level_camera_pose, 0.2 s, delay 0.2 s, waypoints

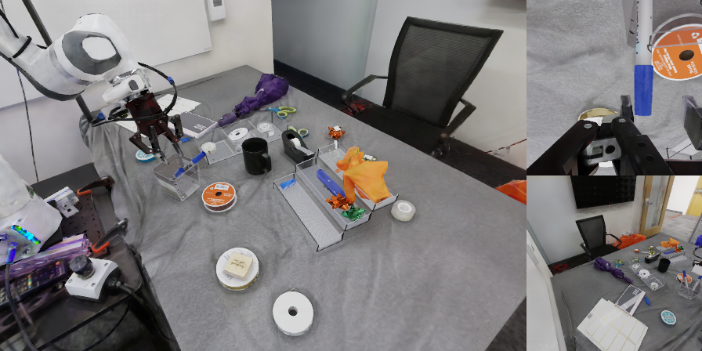R -265 441 578, 35 88 -33, 68 0 74, 42. Camera 615, -4 67 74, 100 6 0
R434610394535588467568500574042

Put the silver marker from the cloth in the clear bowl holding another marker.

R430598396536587466567501574042
